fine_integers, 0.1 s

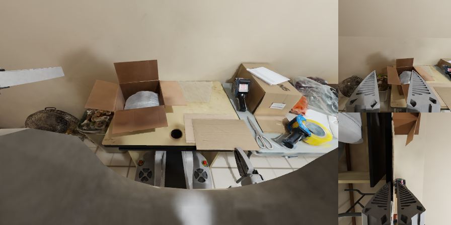R 40 -296 6, 100 0 -2, 2 0 100, 18. L 15 338 416, 94 1 -35, 2 -100 2, 119. Base. Head 0 45. Camera -240 24 550, 70 1 -71, 1 -100 0
3975,-29638,587,12225,12201,11969,1798,1490,33750,41627,25774,402,17946,11906,0,0,0,0,7902

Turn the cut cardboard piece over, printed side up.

4279,-29642,625,12212,12191,11959,1844,1470,33752,41634,25778,398,17942,11906,-8,5,-6,0,7896
